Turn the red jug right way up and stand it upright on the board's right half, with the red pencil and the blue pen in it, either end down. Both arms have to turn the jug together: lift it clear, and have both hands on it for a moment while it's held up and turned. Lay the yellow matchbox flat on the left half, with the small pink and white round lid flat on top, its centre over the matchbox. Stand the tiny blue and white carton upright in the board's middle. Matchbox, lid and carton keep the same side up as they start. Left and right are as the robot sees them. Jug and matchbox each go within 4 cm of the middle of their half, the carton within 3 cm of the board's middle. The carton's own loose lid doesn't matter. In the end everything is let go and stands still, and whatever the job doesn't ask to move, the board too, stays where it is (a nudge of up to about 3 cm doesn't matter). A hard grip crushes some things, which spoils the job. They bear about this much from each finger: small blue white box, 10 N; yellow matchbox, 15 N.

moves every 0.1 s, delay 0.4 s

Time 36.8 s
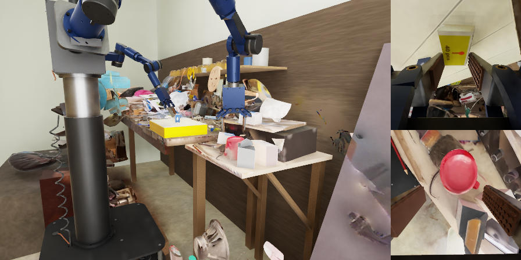C510 R541543481508596528599494491074 L471543604550586486527500596034

L500501500500500500521
L500501500500499500521
L500501499500500500516
hold
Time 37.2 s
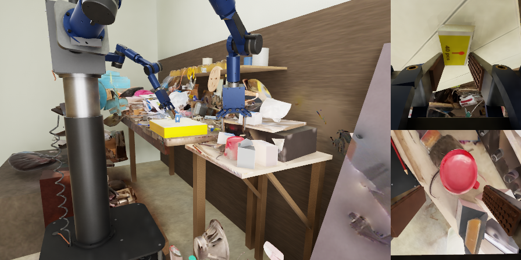C510 R541543481508596528599494491074 L471545604550586486527500596034

L500495500
L500489500
L500487500
L500487500
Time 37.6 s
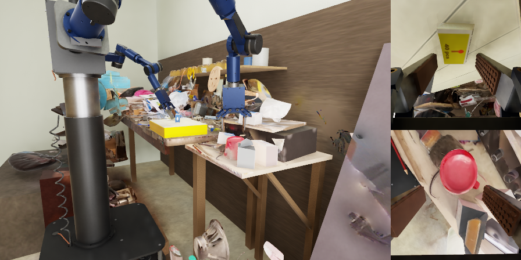C510 R541543481508596528599494491074 L471546604550586486527500596054

L501486500
L501486500
L501487501
L501487501
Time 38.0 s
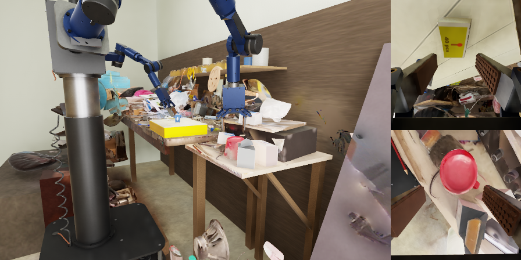C510 R541543481508596528599494491074 L471542604550586486527500596054

L501486500
L500486500
L500487500
L501487500
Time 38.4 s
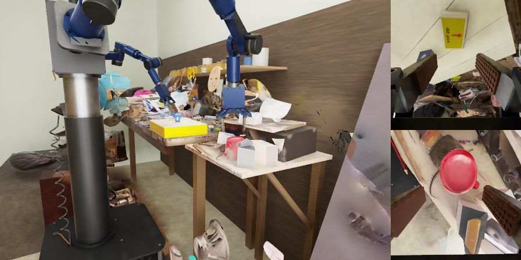C510 R541543481508596528599494491074 L471536604550586486527500596054

L501486500
L501486501
L501487500
L501487500
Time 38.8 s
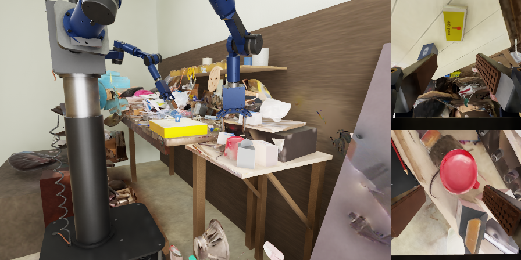C510 R541543481508596528599494491074 L471531604550586486527500596054

L500487500
L500486500
L501492501
L501498501
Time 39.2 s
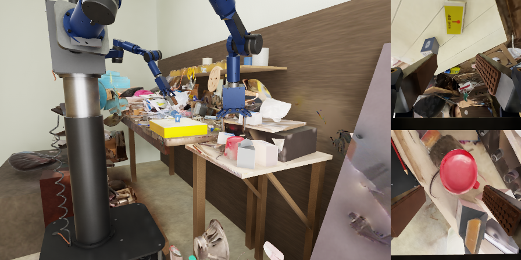C510 R541543481508596528599494491074 L471525604550586486527500596054

hold
hold
L502501500499498501500
L505502501497495502500
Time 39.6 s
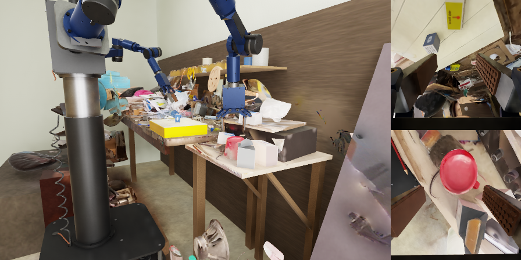C510 R541543481508596528599494491074 L471521604550586486527500596054

L510504501494490503500
L515507504491485504500
L519510504489482505500
L522512505487478506500
L526513504485474507500
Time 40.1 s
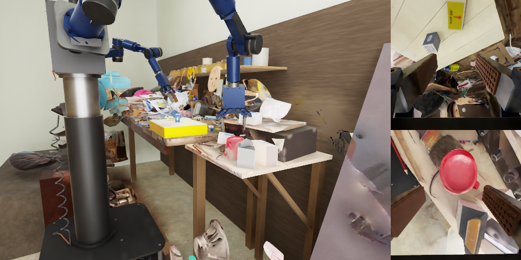C510 R541543481508596528599494491074 L472521604549586486521504598054

L529514504483471508500
L530515503481469509500
L532516503481467509500
L533517503480465509500
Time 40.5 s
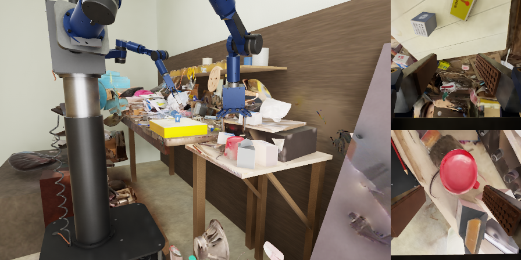C510 R541543481508596528599494491074 L481526607546587485489522597054

L533518502480465509500
L533518502480465510500
L532517501480464510500
L531516501481465509500
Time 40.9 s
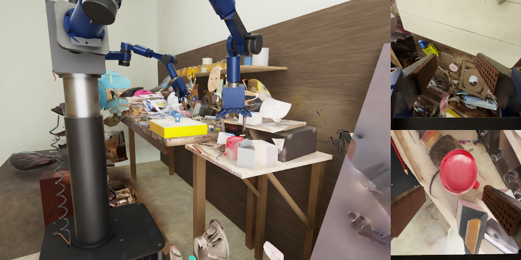C510 R541543481508596528599494491074 L494532609543588481442543570054

L529516500481467508500
L527515500482468507500
L525513502483470507500
L522512501484473507500
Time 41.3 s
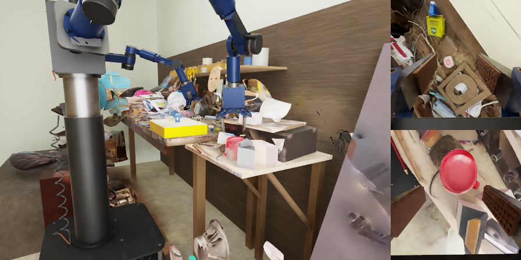C510 R541543481508596528599494491074 L509538610542588477412545514054

L519510501486476506500
L515509500489479505500
L511507500491483503500
L508505500493489502500
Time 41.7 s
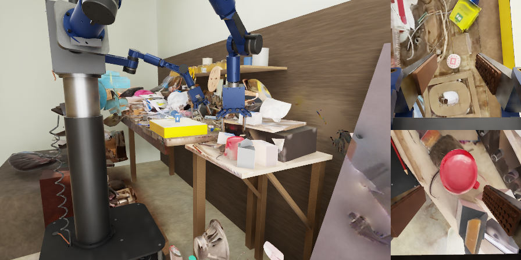C510 R541543481508596528599494491074 L520544611544586474414532461054

L504504501496494502500
L502502500
hold
hold
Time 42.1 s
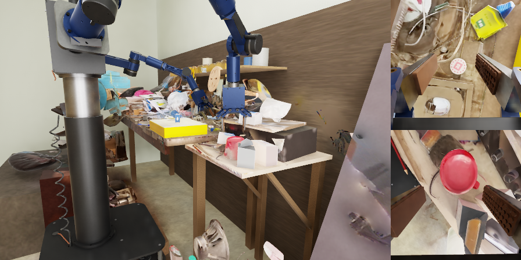C510 R541543481508596528599494491074 L526547612546585473427518434054

hold
hold
L500505500
L500511500
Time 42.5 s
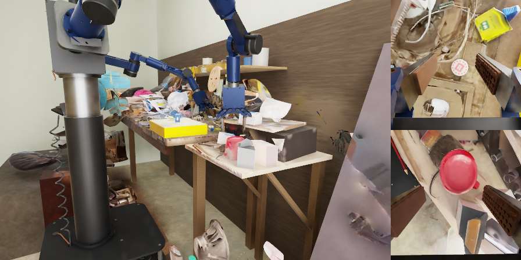C510 R541543481508596528599494491074 L527548612546585473430516431054

L499513500
L499513500
L500513500
L500513499
L500508499
L499507500
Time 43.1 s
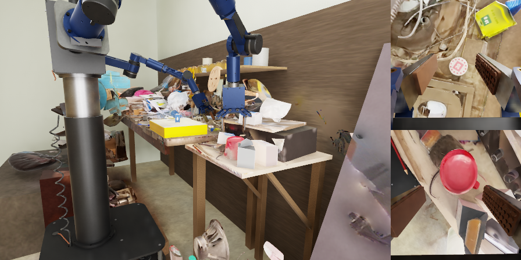C510 R541543481508596528599494491074 L527552612546585473430515430054

L499508500
L500508500
L500508500
L500508499
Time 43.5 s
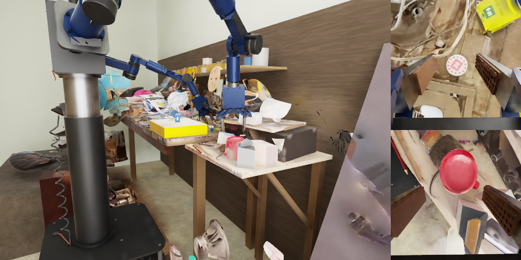C510 R541543481508596528599494491074 L527556612546585473430515430054

L499505499
L500501500500500500495
L500500500500500500495
L500500500500500500495
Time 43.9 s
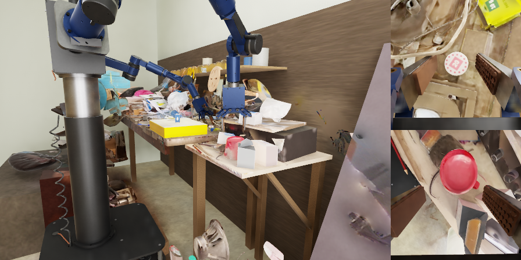C510 R541543481508596528599494491074 L527559612546585473430515430054

L500500500500500500492
L500500500500500500495
L500500500500500500492
L500500500500500500492
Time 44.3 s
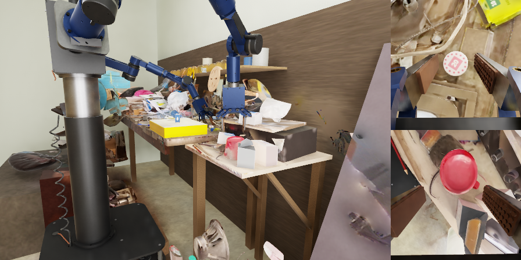C510 R541543481508596528599494491074 L527560612546585473430515430050

L500500500500500500495
L500500500500500500492
L500500500500500500492
L500500500500500500492
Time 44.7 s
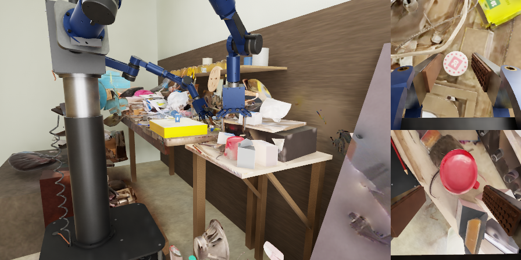C510 R541543481508596528599494491074 L527560612546585473430515430041

L500500500500500500492
L500500500500500500495
L500500500500500500495
L500501500500500500506
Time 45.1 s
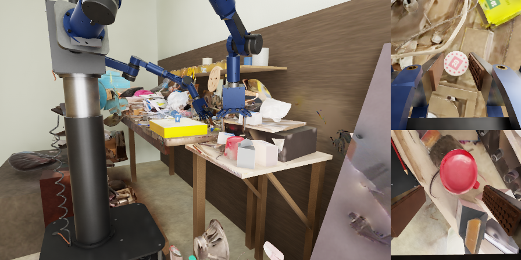C510 R541543481508596528599494491074 L527560612546585473430515430035

hold
L500496500
L500492500
L500491501
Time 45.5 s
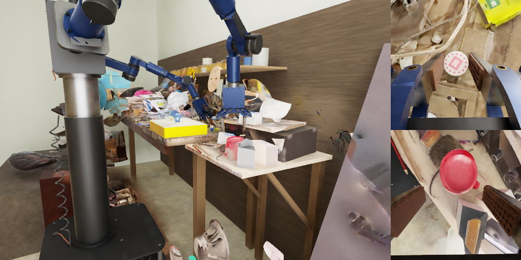C510 R541543481508596528599494491074 L527560612546585473430515430034

L500490501
L500490500
L501490501
L501494501
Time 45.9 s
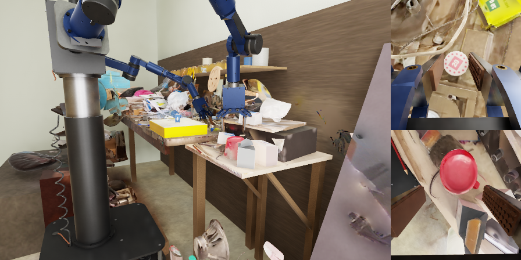C510 R541543481508596528599494491074 L527558612546585473430515430034

hold
hold
hold
L499498499
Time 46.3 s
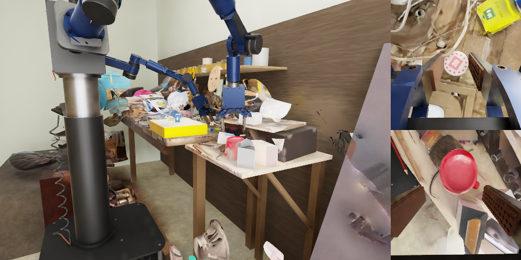C510 R541543481508596528599494491074 L527554613546585473430515430034

L496493496
L491486493
L487479492
L482474491500500501500
L478472490
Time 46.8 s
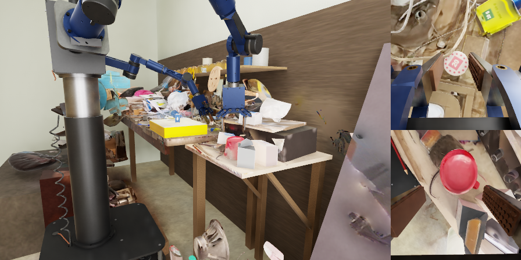C510 R541543481508596528599494491074 L527554612546585473430515430034

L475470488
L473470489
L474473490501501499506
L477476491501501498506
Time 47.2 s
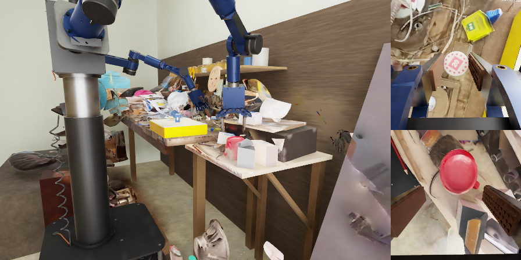C510 R541543481508596528599494491074 L520545608545585472430514430034

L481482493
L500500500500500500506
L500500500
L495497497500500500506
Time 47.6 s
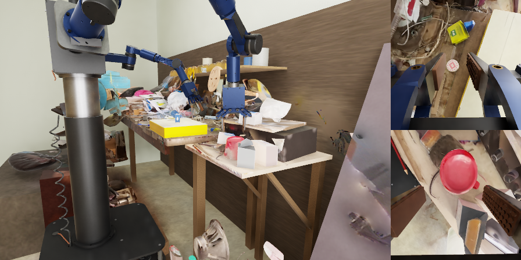C510 R541543481508596528599494491074 L509533602545585473430515430029

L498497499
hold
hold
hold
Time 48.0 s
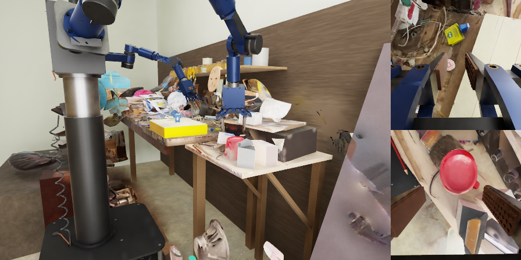C510 R541543481508596528599494491074 L506531601545585472430515430025

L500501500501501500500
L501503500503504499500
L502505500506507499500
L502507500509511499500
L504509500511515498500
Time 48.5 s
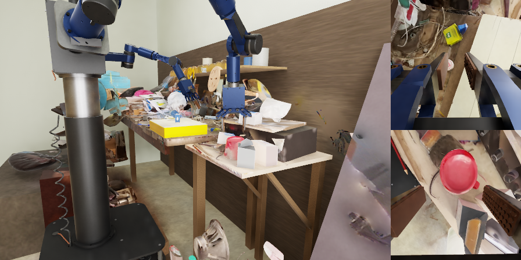C510 R541543481508596528599494491074 L505531600545585473429515431024

L505511500513517497500
L505512500516519497500
L505512501518521498500
L506512501519523499500
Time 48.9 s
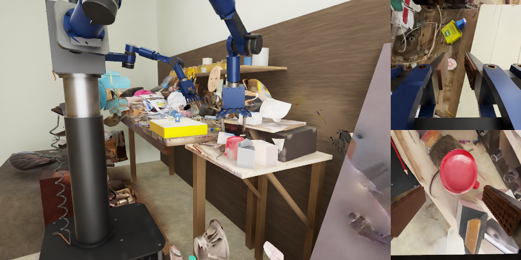C510 R541543481508596528599494491074 L506533601544587476421524443024

L507512501519525499500
L507511501520526499500
L507510503520526500500
L507509502520526501500
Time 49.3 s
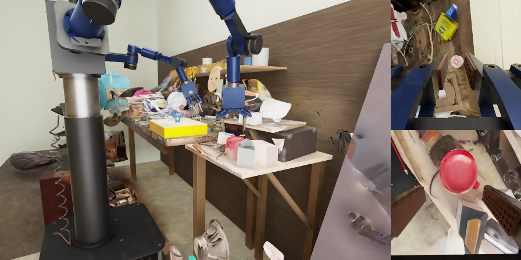C510 R541543481508596528599494491074 L508538602541590485410537477024

L507508503520525502500
L507506503520525502500
L507505503519524503500
L506503502519523503500
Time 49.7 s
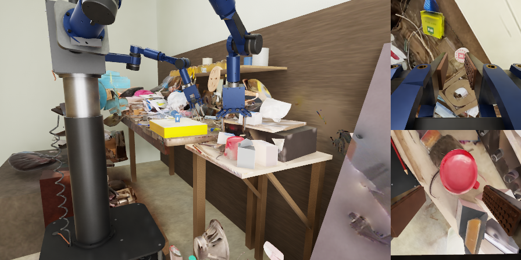C510 R541543481508596528599494491074 L511542604538593497411537525024

L505501502517521503500
L504501502515519504500
L504500502514516504500
L504499501512514503500
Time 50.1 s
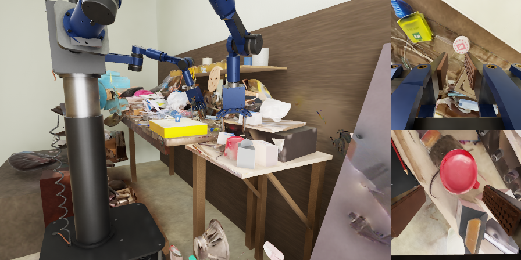C510 R541543481508596528599494491074 L514545606536593511427521565024

L503499500509511503500
L502499501507508502500
L501500500504504501500
hold
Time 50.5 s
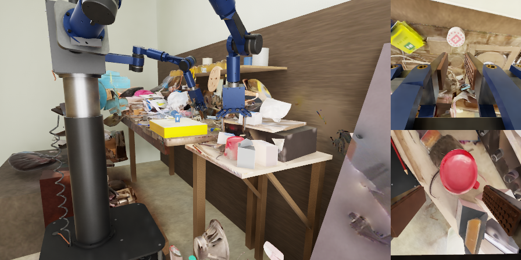C510 R541543481508596528599494491074 L516545607536591522447500585024

hold
hold
hold
hold
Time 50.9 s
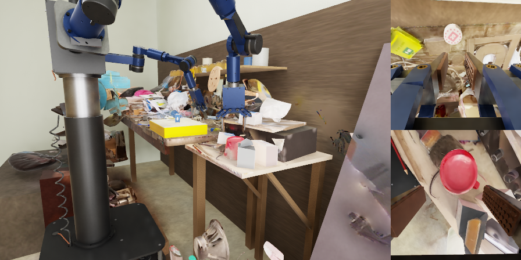C510 R541543481508596528599494491074 L517545608536590526455492589024

L500503500498498501530
L500507500495495502530
L499509499493493501522
L499509499494493501506
L499509500494493502500
